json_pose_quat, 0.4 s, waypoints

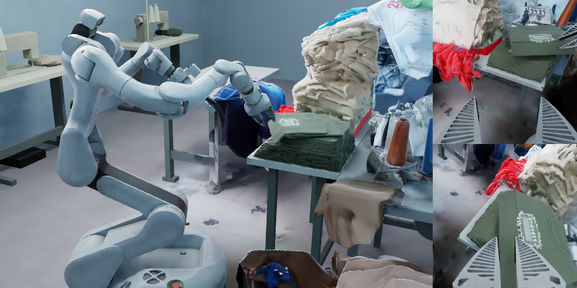R 516 135 182, 41 56 -72, 87 0 50, 32. L 278 353 182, 76 0 -65, 0 -100 -1, 119. Base. Camera 338 -1857 806, -2 94 -34, 100 2 0
{"right": {"position": [0.516, 0.135, 0.182], "rotation": [0.028, -0.601, -0.705, -0.375], "gripper": 0.032}, "left": {"position": [0.278, 0.353, 0.182], "rotation": [0.004, -0.908, 0.003, -0.419], "gripper": 0.119}, "base": [0.000, 0.000, 0.000]}

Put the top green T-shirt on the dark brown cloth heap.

{"right": {"position": [0.500, 0.155, 0.182], "rotation": [-0.072, -0.545, -0.701, -0.454], "gripper": 0.042}, "left": {"position": [0.279, 0.354, 0.182], "rotation": [0.005, -0.909, 0.001, -0.417]}}
